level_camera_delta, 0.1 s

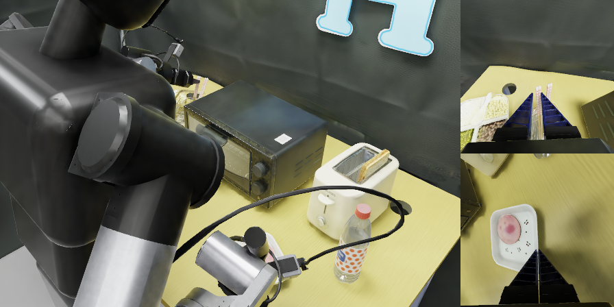R 51 789 534, 20 85 49, 29 42 -86, 4. L -122 683 1309, 61 42 67, 78 -14 -61, 19. Camera 821, 0 61 79, 100 0 0

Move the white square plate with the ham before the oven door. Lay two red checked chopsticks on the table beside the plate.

R501491500500500500496 L490503504496498496499
